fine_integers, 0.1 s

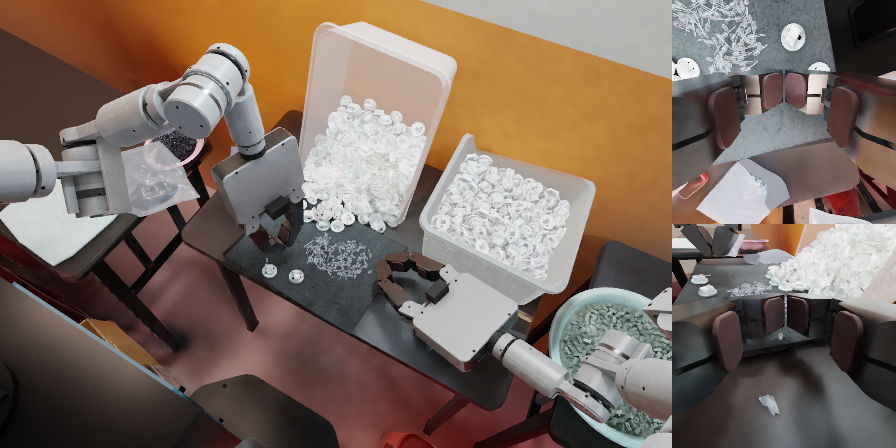R 522 -122 55, 32 88 -34, 94 -34 1, 12. L 448 90 64, -3 -12 -99, -93 37 -2, 13. Camera 75 -252 932, 47 26 -85, 49 -87 0
52202,-12246,5491,-17513,-12441,-12372,1218,44775,9011,6442,17145,-25216,1314,1256

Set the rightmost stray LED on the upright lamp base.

52151,-12019,5239,-17355,-12340,-12511,3153,44766,9005,6449,17146,-25211,1314,1221
